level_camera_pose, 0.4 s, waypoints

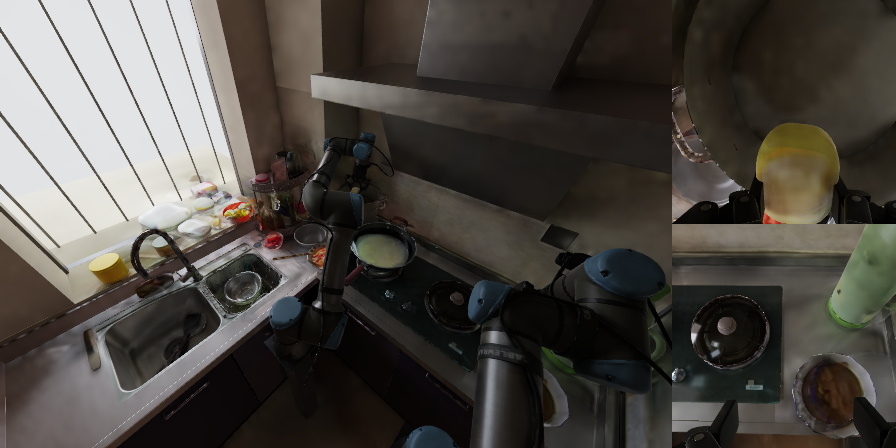R 514 554 347, 31 88 36, 76 0 -65, 87. L 104 710 1175, -15 99 -8, 96 13 -26, 47. Camera 1176, 0 62 78, 100 0 0
R629639337531588536576500435087 L526678544485599492596513474047

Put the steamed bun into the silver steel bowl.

L509671529485599493596513475047
